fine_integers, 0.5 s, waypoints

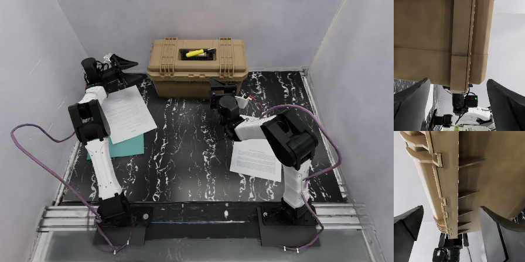R 495 -37 169, 100 5 -6, -6 -1 -100, 71. L 602 304 170, 55 -84 -3, 4 -1 100, 70. Camera -121 24 846, 51 1 -86, -1 -100 -2
49516,-3725,16866,-12856,12068,-11512,7076,60219,30394,17000,15418,4879,4264,7023

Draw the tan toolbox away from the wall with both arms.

52143,-3551,16953,-12872,12047,-11493,7120,61636,27607,17019,15487,4859,4277,7142
